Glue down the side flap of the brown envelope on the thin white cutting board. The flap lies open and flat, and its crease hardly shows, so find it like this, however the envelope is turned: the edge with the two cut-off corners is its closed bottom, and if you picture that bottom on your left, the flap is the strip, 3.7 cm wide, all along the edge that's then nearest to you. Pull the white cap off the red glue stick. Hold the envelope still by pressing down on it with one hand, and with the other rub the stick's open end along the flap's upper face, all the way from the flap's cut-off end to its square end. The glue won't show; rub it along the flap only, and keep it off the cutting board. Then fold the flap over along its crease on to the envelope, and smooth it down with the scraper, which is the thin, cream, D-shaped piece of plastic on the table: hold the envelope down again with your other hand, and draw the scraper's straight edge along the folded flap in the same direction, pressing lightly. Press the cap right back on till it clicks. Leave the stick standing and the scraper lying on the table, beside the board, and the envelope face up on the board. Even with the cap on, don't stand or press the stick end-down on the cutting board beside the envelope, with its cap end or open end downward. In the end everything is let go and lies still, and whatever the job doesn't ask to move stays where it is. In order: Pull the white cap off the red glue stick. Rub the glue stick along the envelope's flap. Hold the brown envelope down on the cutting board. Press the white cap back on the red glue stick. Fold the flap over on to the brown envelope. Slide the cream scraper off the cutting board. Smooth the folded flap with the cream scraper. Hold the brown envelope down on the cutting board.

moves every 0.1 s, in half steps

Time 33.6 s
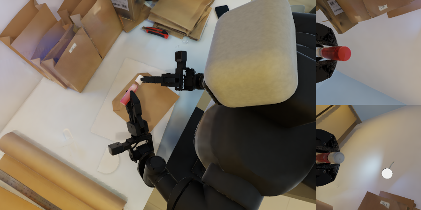C574 R478678326416449480445576534024e606671318 L470677314482449584554423465027e531671200

R494500490
R492500486e501500525 Le480496482
R491500485e503500531 Le475496478
R490502480 L504502502
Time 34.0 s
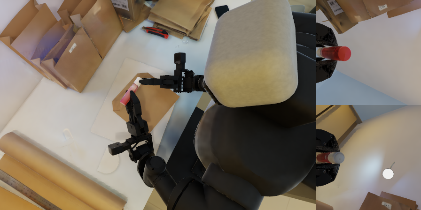C574 R477677324417449480445576534024e606671321 L470677314482449584554423465027e528671198

R489500483
R491500485
R491500485e497500518 L501502502
R489502483e496500524 L505502504e481498488
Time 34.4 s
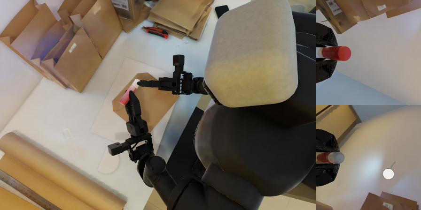C574 R475677322416448481445576535024e605672322 L469677313481449584555424466027e528671198

R489502479 L511502510e482498490
R490502476 L518502517
R491502475 L520502518
R494502475e498500515 L519502516
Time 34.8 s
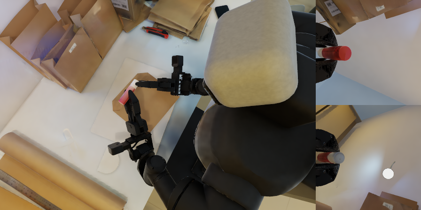C574 R474677322416448482445576536024e604672323 L468677314480449584555424467027e526671197

R497502476e499500517 L521504515
R498502473 L522504512499506498490e492498495
R498502473 L523502511499506498490e491498494
R498502473 L523502511497506499490
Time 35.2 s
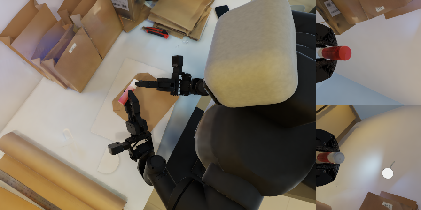C574 R473677322416448482446576536024e604672326 L468677314479449584555423467027e525671197

R499502475 L523502511500506500490
R500502474 L523502511500506500490
R500502474 L525504513499506498490
R499502475 L525502513499506498490
